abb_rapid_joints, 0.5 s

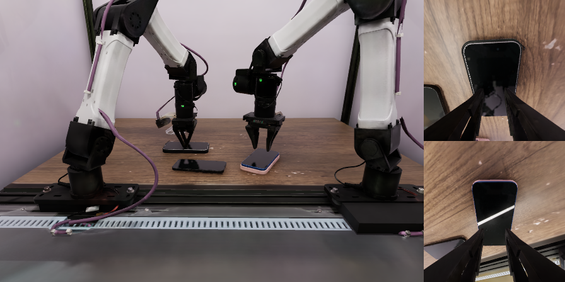R joints 43 99 63 -53 -1 72, 216 -98 55, 0 2 -100, -49 -87 -1, 33. L joints -28 115 78 -50 0 -113, 330 134 27, 4 0 -100, 100 -7 4, 33. Camera -477 36 303, 95 1 -32, 1 -100 0
T_ROB_R: MoveAbsJ [43.1,99.1,63.0,-53.1,-0.9,72.1], vmax, fine, tool0;
T_ROB_R: g_MoveTo 33.4;
T_ROB_L: MoveAbsJ [-27.6,115.5,77.8,-50.1,0.4,-113.3], vmax, fine, tool0;
T_ROB_L: g_MoveTo 32.7;

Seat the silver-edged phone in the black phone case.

T_ROB_R: g_MoveTo 32.5;
T_ROB_L: MoveAbsJ [-28.0,117.0,80.0,-53.0,0.3,-113.6], vmax, fine, tool0;
T_ROB_L: g_MoveTo 48.1;
